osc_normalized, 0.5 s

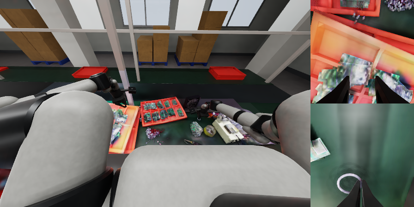R 520 -343 22, 1 -2 -100, 100 3 1, 2. L 458 257 250, 5 -19 -98, -96 -27 0, 29. Base. Camera 63 61 669, 70 -1 -72, 0 -100 1

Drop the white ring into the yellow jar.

[-0.214, -0.037, 0.540, -0.001, -0.022, 0.008, 1.00, 0.000, 0.000, 0.000, 0.000, 0.000, 0.000, 0.34, 0.000, 0.000, 0.000]
